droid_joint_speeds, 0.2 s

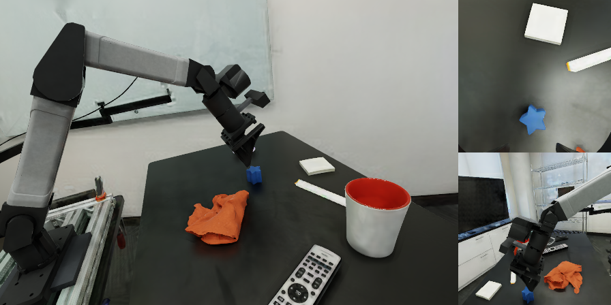R joints 10 123 101 -39 5 11, 488 81 81, 49 -1 -87, -3 -100 -1, 59. Camera 310 -451 354, 24 88 -40, 94 -32 -15

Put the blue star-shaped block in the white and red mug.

[-0.02, 0.34, 0.31, 0.03, 0.01, 0.02, 0.19]
